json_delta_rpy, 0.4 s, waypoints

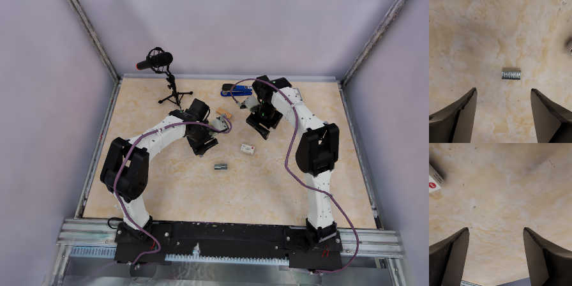R 406 -165 82, 4 1 -100, 79 -62 2, 60. L 339 115 63, 18 -32 -93, -91 -41 -3, 58. Camera -88 31 913, 46 3 -89, 4 -100 -1

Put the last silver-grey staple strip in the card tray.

{"right": {"position": {"x": 4.0, "y": -10.9, "z": -15.0}, "rotation": {"roll": -0.5, "pitch": 2.1, "yaw": 4.2}, "grip": 0.69}, "left": {"position": {"x": -8.6, "y": -1.0, "z": -35.9}, "rotation": {"roll": 0.9, "pitch": 2.3, "yaw": -1.0}}}
